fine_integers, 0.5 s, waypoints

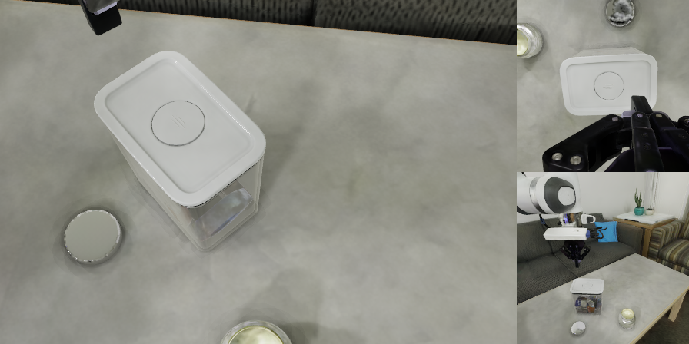R 580 73 295, -1 -2 -100, -55 83 -1, 1. Camera 681 -205 579, 2 45 -89, 100 -5 -1
58027,7274,29544,9034,-29936,301,120

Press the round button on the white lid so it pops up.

61214,6895,22612,10228,-29705,-15,169
